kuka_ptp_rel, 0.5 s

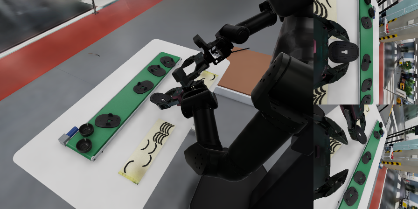R joints -16 -74 46 -130 -72 23 -27, 423 -185 112, 67 35 -66, 46 -89 0, 96. L joints -19 19 -59 -107 55 25 69, 450 -21 65, 80 -4 -59, -5 -100 0, 80. Camera 113 645 799, 33 -62 -72, -88 -47 0

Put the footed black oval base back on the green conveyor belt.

R: PTP_REL {A1 4.86, A2 -0.67, A3 -1.39, A4 4.37, A5 -8.49, A6 -13.14, A7 8.63}
R: GRIP(95.8)
L: PTP_REL {A1 -5.56, A2 0.63, A3 3.55, A4 4.31, A5 2.39, A6 1.34, A7 -5.03}
L: GRIP(69.5)
